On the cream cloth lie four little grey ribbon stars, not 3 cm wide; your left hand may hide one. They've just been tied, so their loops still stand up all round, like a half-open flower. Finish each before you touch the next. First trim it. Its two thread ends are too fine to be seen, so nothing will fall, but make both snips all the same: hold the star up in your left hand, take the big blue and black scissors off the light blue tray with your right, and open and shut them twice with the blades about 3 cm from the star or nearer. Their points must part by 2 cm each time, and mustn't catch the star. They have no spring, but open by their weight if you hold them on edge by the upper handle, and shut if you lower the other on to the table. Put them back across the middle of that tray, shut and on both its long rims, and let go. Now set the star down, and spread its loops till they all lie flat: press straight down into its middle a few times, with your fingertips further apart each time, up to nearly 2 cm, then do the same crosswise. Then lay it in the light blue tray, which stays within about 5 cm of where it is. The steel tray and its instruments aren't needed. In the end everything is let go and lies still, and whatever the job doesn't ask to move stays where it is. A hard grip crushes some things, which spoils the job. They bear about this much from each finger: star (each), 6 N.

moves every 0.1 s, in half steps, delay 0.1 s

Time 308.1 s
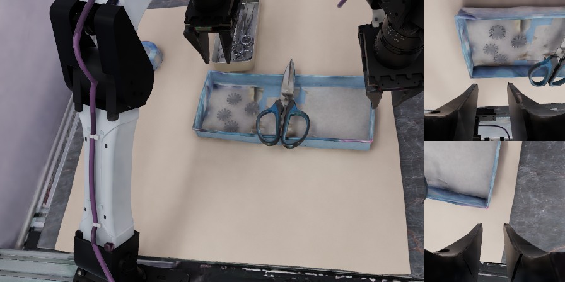C557 R532647349496596529600506495028 L468646383498600498597502478033

hold
hold
hold
hold
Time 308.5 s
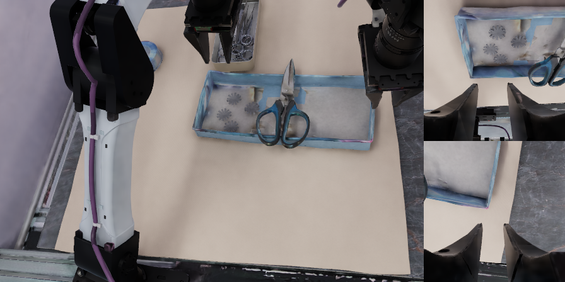C557 R532647349496596529600506495028 L468646383498600498597502478033

hold
hold
hold
hold
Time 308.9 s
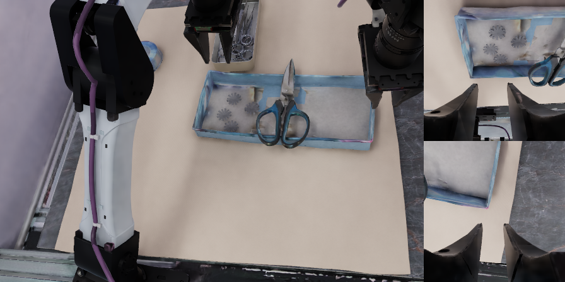C557 R532647349496596529600506495028 L468646383498600498597502478033

done
